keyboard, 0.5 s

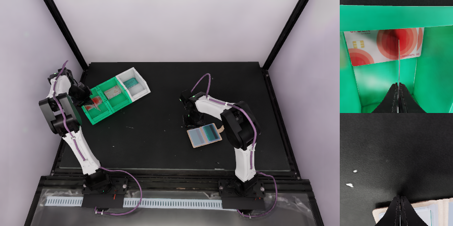R 97 938 470, -3 100 0, 99 3 11, 0. L -439 889 600, 26 95 17, 78 -31 55, 0. Camera 956, -2 86 51, 100 2 0

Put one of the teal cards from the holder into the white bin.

R> a2 r1 w1 L> x1
